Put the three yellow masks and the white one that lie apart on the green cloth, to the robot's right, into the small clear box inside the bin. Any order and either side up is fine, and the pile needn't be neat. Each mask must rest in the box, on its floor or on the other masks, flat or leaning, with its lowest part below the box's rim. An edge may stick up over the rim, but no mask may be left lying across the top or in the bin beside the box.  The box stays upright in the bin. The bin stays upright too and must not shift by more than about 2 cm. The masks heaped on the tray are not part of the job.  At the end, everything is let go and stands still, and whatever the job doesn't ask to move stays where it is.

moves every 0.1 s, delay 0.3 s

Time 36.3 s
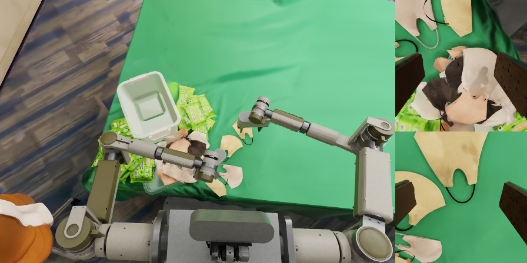C570 R564798362501600499599499511084 L511785303498600503425500434072

L501545494498496500500
L499539496
L499524498
L500511498
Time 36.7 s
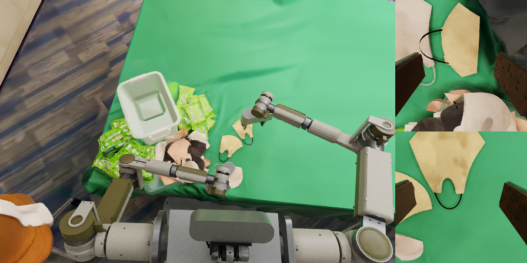C570 R567797366501600500597499524084 L521803294499600501430500429072

L500505500
hold
hold
hold
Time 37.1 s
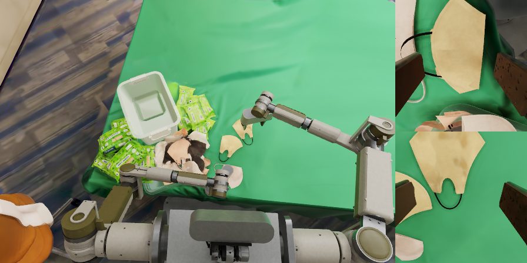C570 R567797366501600500597499524084 L520812293499600500431500428072

L500505499500498500500
L501510499
L501511499
L500510499
L499507499
